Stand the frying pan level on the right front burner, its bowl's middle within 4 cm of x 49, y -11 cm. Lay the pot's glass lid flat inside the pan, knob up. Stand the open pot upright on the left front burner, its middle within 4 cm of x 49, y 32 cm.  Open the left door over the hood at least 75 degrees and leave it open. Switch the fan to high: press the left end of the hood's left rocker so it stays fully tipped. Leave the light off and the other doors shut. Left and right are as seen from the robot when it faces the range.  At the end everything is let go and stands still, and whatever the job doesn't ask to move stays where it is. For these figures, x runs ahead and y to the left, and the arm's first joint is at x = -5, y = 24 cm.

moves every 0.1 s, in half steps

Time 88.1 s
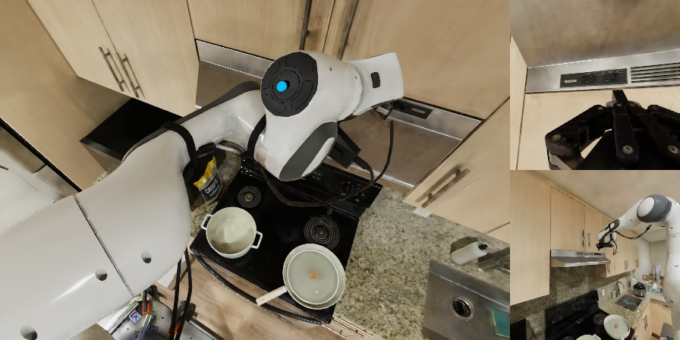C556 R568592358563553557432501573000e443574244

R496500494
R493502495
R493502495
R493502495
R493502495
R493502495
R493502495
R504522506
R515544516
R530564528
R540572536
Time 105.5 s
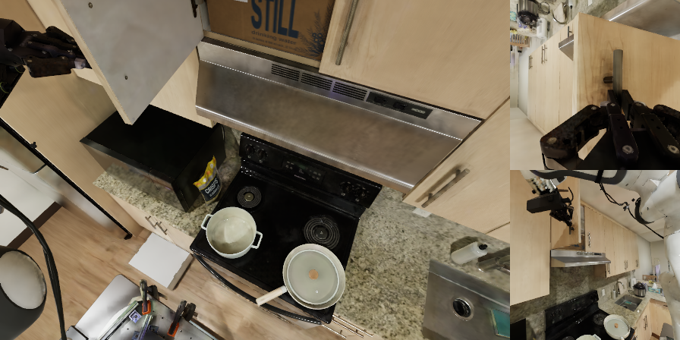C556 R430571359593535514485502599012e420575250

R486490514
R491490512
R495490509
R497490509
R497490508
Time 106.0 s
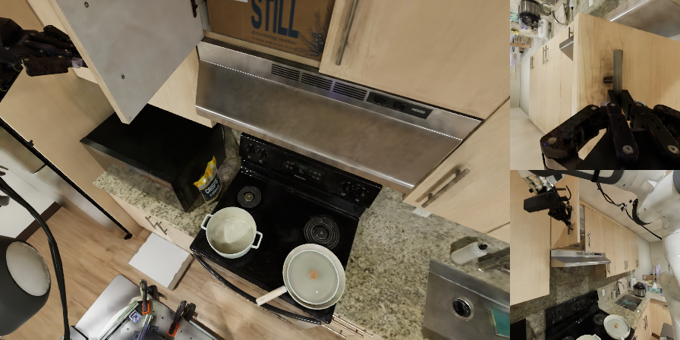C556 R429571360593535513486502599012e420575252

R499490508
R502490507
R502490505
R504490506
R505490504
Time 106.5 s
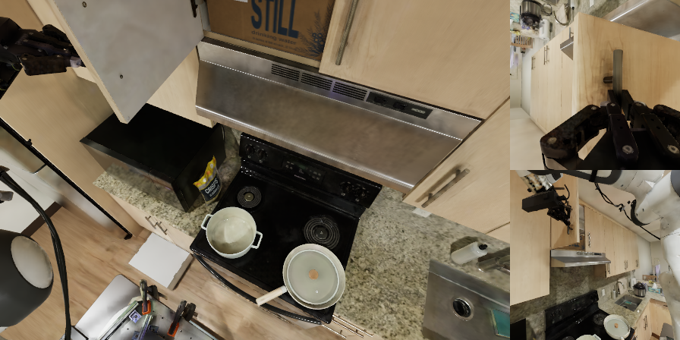C556 R428571360593535512487502599012e419576254

R507490505
R507490505
R507490505
R507490505503500497532
R507490505503500497532
R505490504503500499531
R500514496497500503522
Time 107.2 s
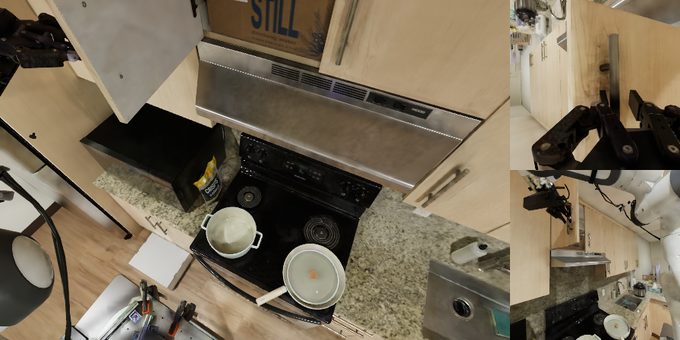C556 R429567362594532514486498599037e419576254

R476516491494500504513
R455510488494500504500
R440502484494500504508
R435494480495502502507
R439494480495504502505
